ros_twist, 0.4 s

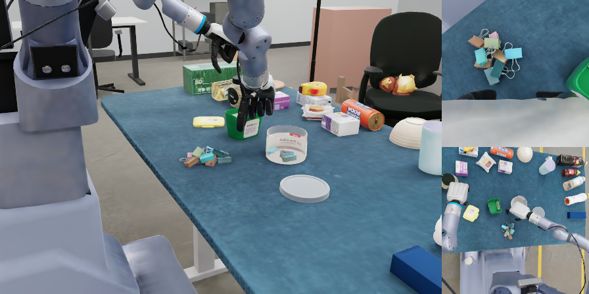R 395 6 73, -47 18 -87, 54 83 -12, 51, tips -21 91 123, -37 133 142, -32 79 89, -45 82 71, -59 81 57. L 476 279 150, -4 -38 -93, 100 -7 -2, 52, tips -3 90 126, 14 134 146, 18 81 91, 33 83 75, 50 82 65. Camera -15 -868 413, 35 86 -38, 93 -38 0

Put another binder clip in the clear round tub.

right_twist: {linear: {x: -0.106, y: 0.059, z: -0.054}, angular: {x: -0.14, y: 0.25, z: 0.24}}
right_gripper: {position: 0.057}
right_thumb: {thumb_x: 0.000, thumb_y: 0.000, thumb_z: 0.000}
right_index: {index_x: 0.000, index_y: 0.000, index_z: 0.000}
right_middle: {middle_x: 0.000, middle_y: 0.000, middle_z: 0.000}
right_ring: {ring_x: 0.000, ring_y: 0.000, ring_z: 0.000}
right_little: {little_x: 0.000, little_y: 0.000, little_z: 0.000}
left_twist: {linear: {x: 0.000, y: 0.000, z: 0.000}, angular: {x: 0.00, y: 0.00, z: 0.00}}
left_gripper: {position: 0.057}
left_thumb: {thumb_x: 0.000, thumb_y: 0.000, thumb_z: 0.000}
left_index: {index_x: 0.000, index_y: 0.000, index_z: 0.000}
left_middle: {middle_x: 0.000, middle_y: 0.000, middle_z: 0.000}
left_ring: {ring_x: 0.000, ring_y: 0.000, ring_z: 0.000}
left_little: {little_x: 0.000, little_y: 0.000, little_z: 0.000}
